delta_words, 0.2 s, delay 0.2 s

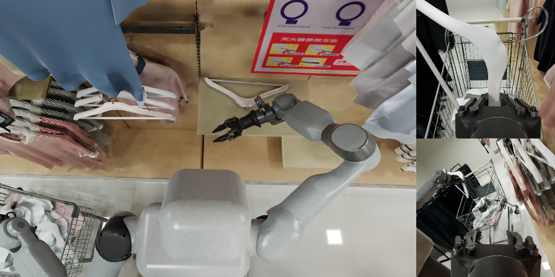R 18 1088 403, -88 39 -27, -3 53 85, 64. L -861 1135 52, -79 61 10, 14 2 99, 24. Camera 1312, -1 94 34, 100 1 0

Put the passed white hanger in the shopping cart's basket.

R right 93 down 122 away 111 tipaway 8 ccw 3 tipright 34 open 1 L right 0 close 24
